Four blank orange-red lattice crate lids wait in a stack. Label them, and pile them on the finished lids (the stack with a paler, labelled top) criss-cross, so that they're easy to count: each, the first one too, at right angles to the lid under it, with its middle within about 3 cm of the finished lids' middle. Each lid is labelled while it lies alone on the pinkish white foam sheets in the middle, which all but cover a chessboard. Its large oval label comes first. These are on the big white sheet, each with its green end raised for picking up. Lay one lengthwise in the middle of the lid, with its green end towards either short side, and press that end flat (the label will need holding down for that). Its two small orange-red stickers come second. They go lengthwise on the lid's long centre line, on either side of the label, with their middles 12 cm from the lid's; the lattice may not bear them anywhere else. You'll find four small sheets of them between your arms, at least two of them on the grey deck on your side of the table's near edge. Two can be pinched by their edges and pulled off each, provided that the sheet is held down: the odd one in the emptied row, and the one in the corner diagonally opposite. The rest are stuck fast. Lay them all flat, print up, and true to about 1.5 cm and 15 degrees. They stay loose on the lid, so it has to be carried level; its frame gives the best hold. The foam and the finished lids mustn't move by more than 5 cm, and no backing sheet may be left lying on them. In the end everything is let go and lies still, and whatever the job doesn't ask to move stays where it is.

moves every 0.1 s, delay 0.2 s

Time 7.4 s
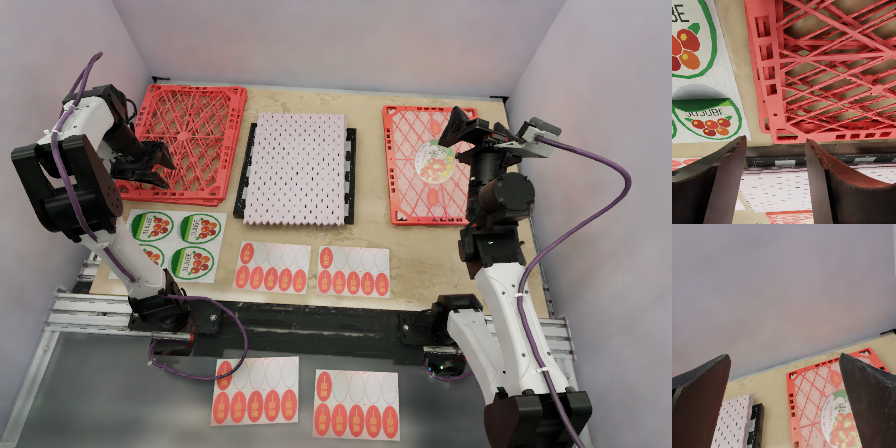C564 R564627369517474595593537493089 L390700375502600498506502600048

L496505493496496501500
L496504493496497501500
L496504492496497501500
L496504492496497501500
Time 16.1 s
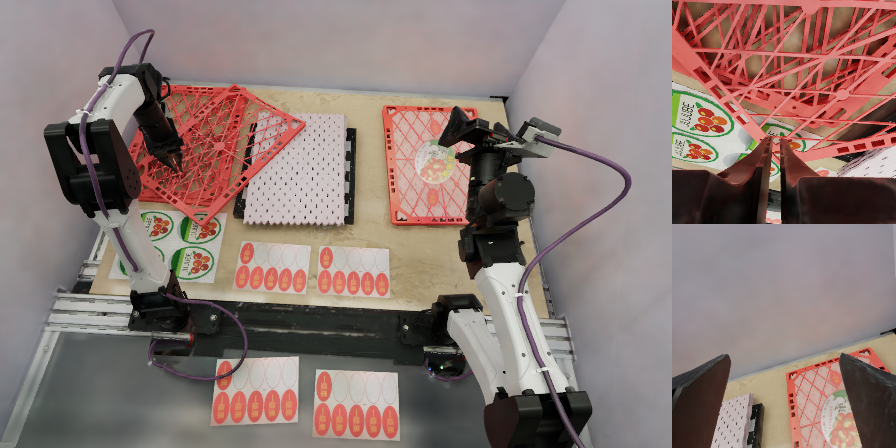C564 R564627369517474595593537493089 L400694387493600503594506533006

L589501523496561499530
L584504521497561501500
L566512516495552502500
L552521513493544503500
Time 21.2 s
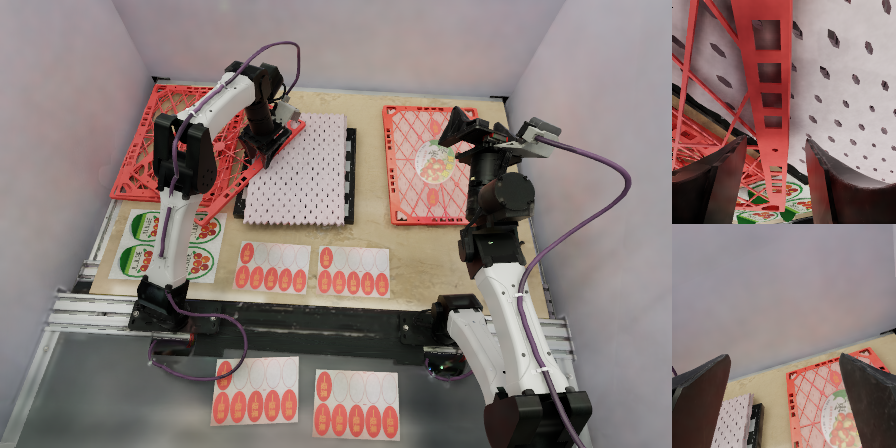C564 R564627369517474595593537493089 L446708400501600505578502438048

L500493500500500500506
L500485499500499500506
L500482499
L500480500
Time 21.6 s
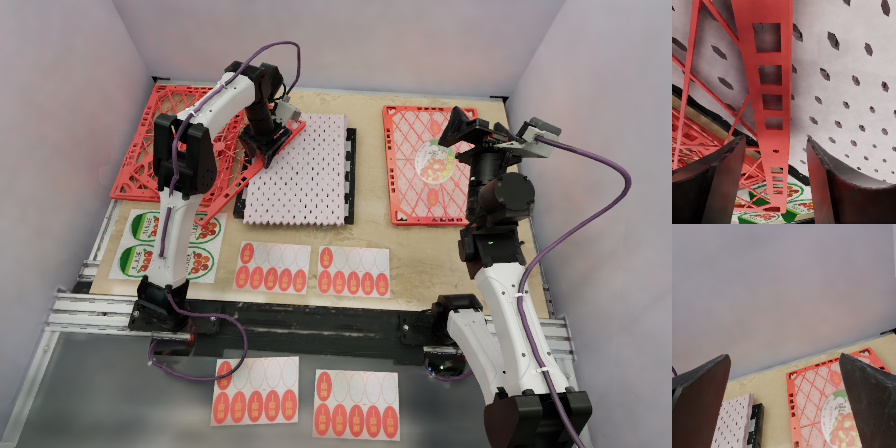C564 R564627369517474595593537493089 L446708400501600505578502438054

L500488499
L500495498
L499502499
L499506499
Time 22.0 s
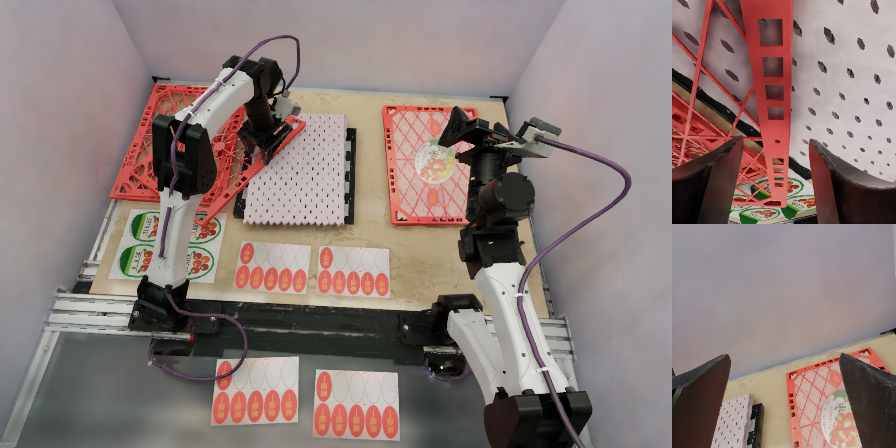C564 R564627369517474595593537493089 L446705401501600506578503438054

L500510499
L499513499
L500510501
L500505502
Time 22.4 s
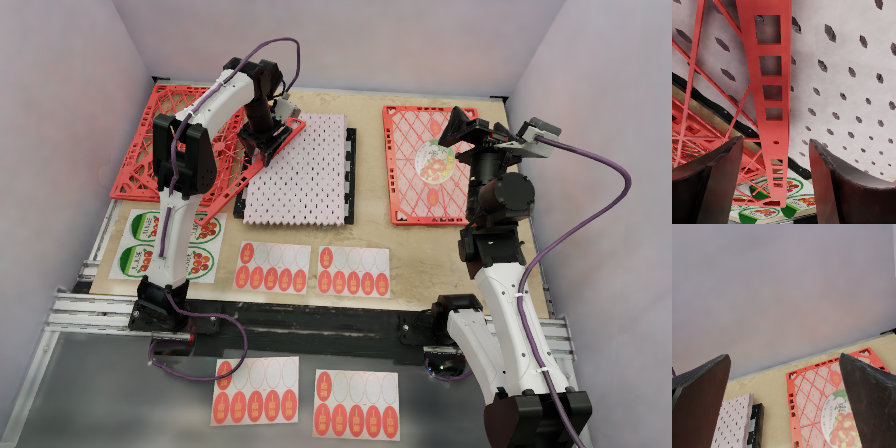C564 R564627369517474595593537493089 L446708400500600504578502438054

L501501503
hold
hold
L500493500
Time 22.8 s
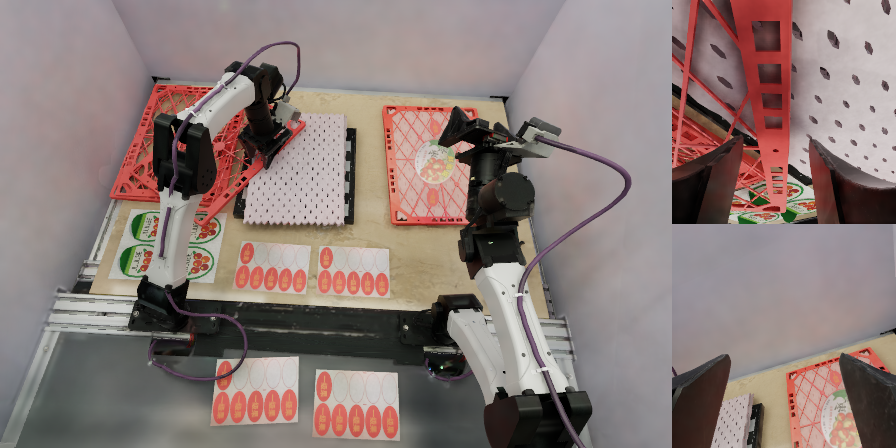C564 R564627369517474595593537493089 L446708400501600505578502438054

L500485500
L500482500
L500480500
L499490498
L499499496
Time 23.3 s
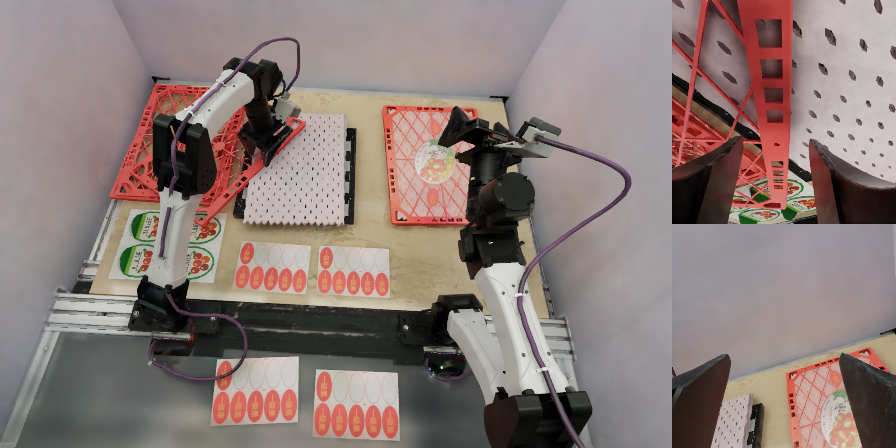C564 R564627369517474595593537493089 L446705401501600507578503438054

L499505497
L499509498
L499513498
L500514499
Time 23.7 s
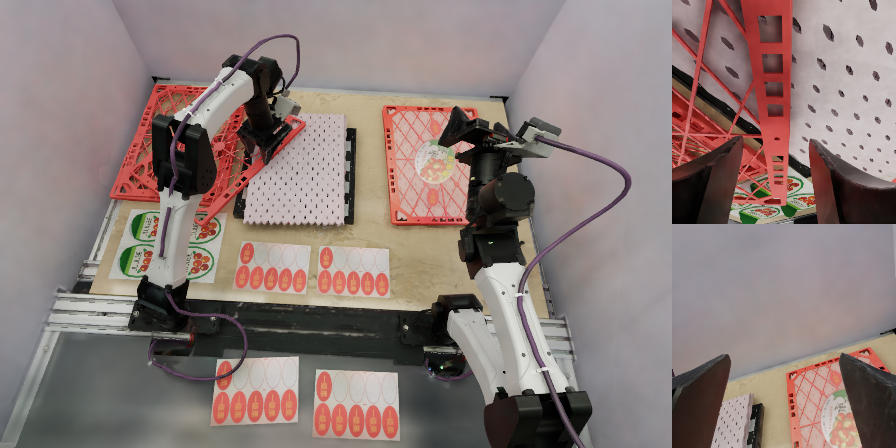C564 R564627369517474595593537493089 L446705401501600505578503438054

L500510501
L500504502
L501501503
hold
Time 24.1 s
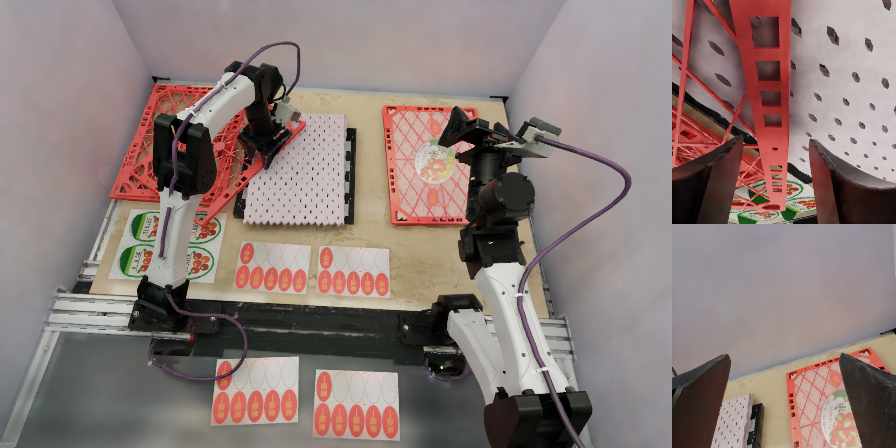C564 R564627369517474595593537493089 L446708400501600504578502438054

hold
L500493500
L500485499
L500482499
L500480500
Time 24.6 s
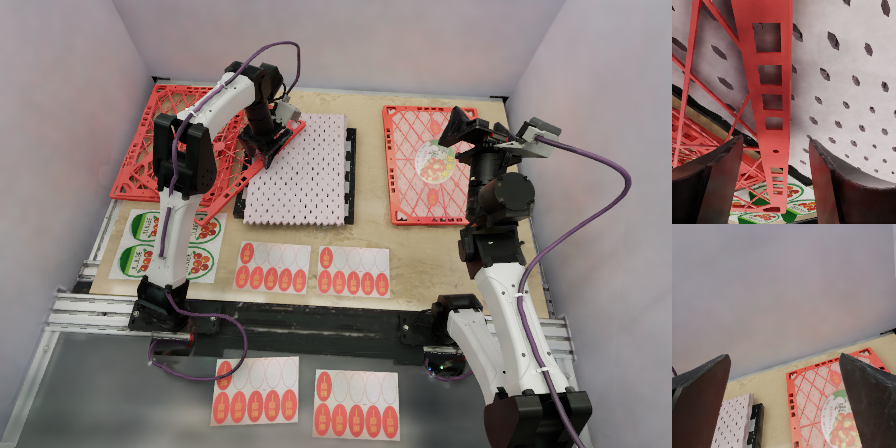C564 R564627369517474595593537493089 L446708401501600505578503438054

L499489498
L499498497
L499506497
L499510497
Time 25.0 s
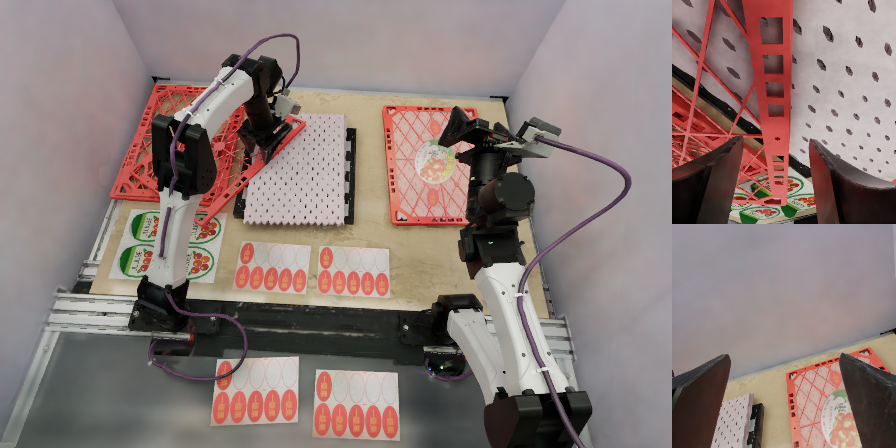C564 R564627369517474595593537493089 L446704401501600506578503438054

L499513497
L499515499
L500510501
L500505502
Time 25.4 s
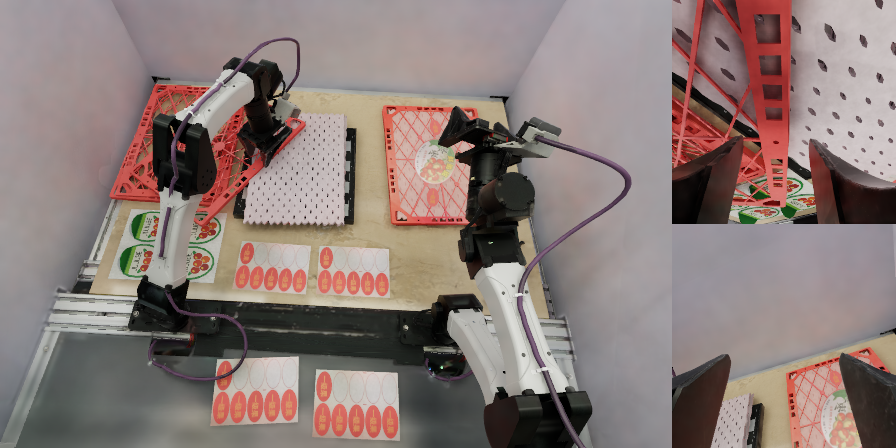C564 R564627369517474595593537493089 L446708400500600504578502438054

L500502502
hold
hold
L500493499
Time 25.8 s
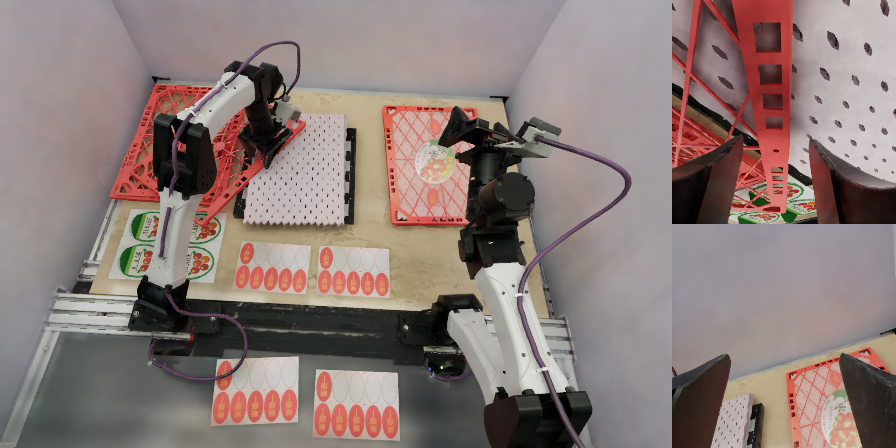C564 R564627369517474595593537493089 L446708401501600505578503438054

L499486499
L499483499
L500480500
L500489498
L499498497
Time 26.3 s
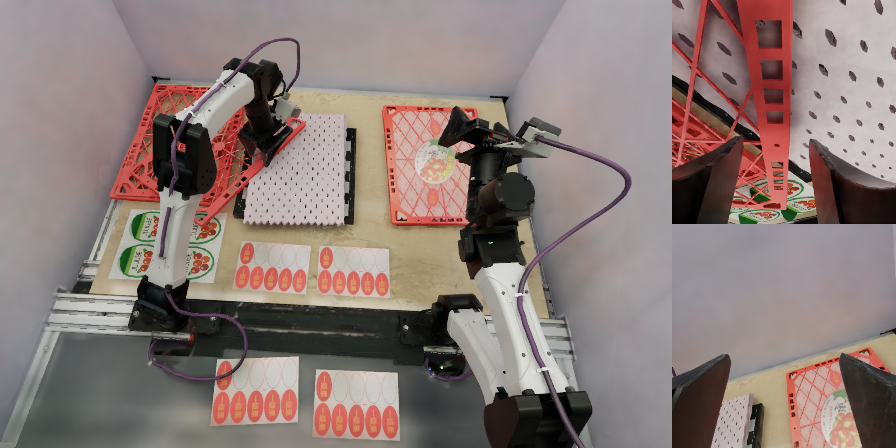C564 R564627369517474595593537493089 L446705401501600506578503438054

L499506497
L499510497
L499513498
L500513500
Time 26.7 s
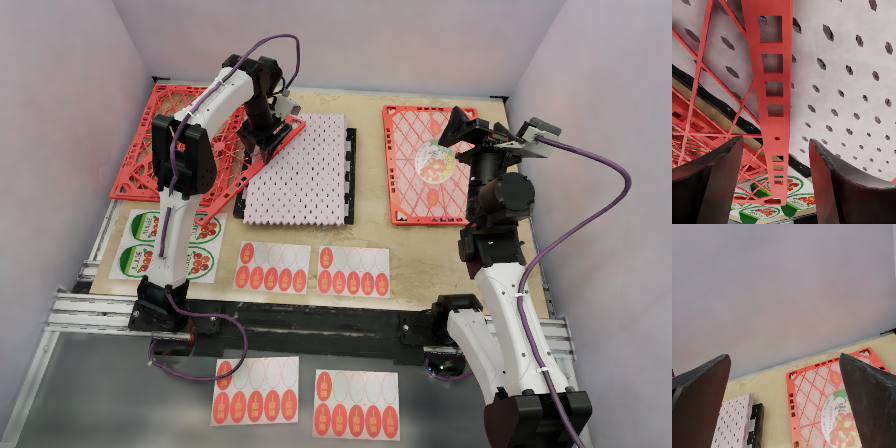C564 R564627369517474595593537493089 L446705400501600505578503438054

L501508502
L501504503
L501501502
hold
